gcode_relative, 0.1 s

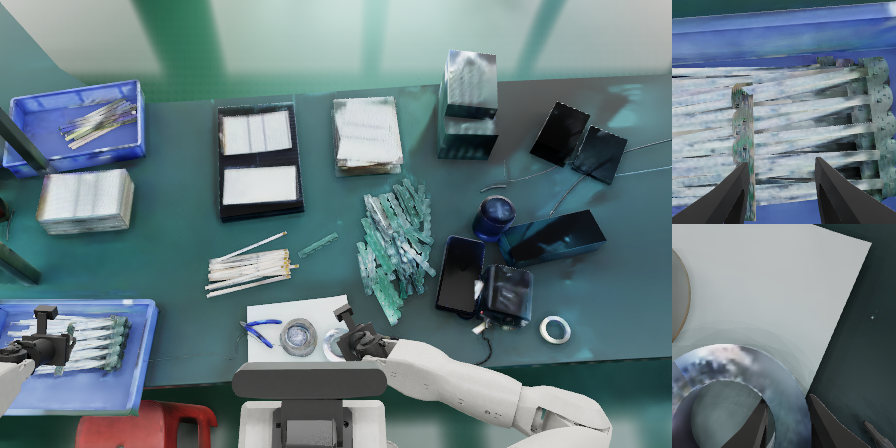R 402 -72 29, 43 24 -87, 50 -86 1, 24. L 371 640 132, 48 -2 -88, -7 -100 -1, 40. Camera 32 -32 1368, 47 0 -88, -1 -100 0

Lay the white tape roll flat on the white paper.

T1 G91 G1 X0.3 Y-0.1 Z0.3 A0.0 B0.0 C0.0 S37.3
T2 G91 G1 X0.0 Y0.0 Z0.0 A0.0 B0.0 C0.0 S40.4
